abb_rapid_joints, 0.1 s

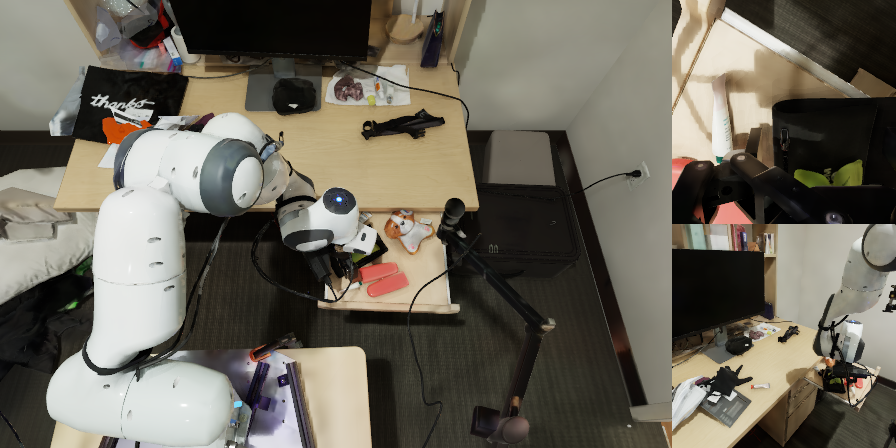R joints -10 48 -18 -125 56 165 -13, 382 -300 -53, -2 -1 -100, 90 44 -3, 88. Camera -67 -272 1080, 45 -2 -89, -4 -100 0
MoveAbsJ [-10.4,48.4,-18.1,-124.9,56.4,165.2,-13.4], vmax, fine, tool0;
g_MoveTo 87.5;

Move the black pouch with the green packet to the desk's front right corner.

MoveAbsJ [-12.6,48.7,-16.5,-124.1,57.3,165.5,-16.0], vmax, fine, tool0;
